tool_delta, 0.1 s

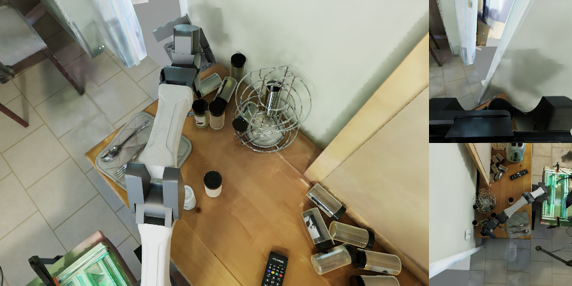R -51 648 558, 1 50 86, 91 -36 20, 57. Camera 732, -1 91 41, 100 1 0

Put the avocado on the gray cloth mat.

R508504496499502499494
